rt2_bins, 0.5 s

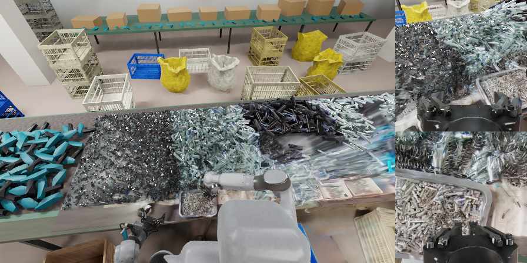R 444 24 21, 0 0 -100, 28 -96 0, 11. L 309 328 192, 80 -21 -56, -26 -96 -2, 88. Camera -48 77 1264, 67 3 -74, 4 -100 -1

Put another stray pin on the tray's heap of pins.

0 129 128 142 128 128 127 220 128 128 128 128 128 128 0
